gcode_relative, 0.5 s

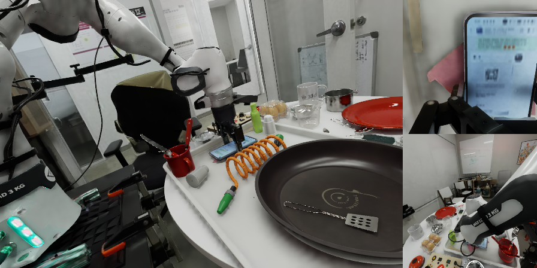R 534 94 16, 1 1 -100, -1 -100 -1, 79. Camera 237 -474 333, 31 89 -34, 87 -41 -28

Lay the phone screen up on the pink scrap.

G91 G1 X-0.6 Y-1.3 Z12.8 A0.0 B0.0 C0.0 S88.4
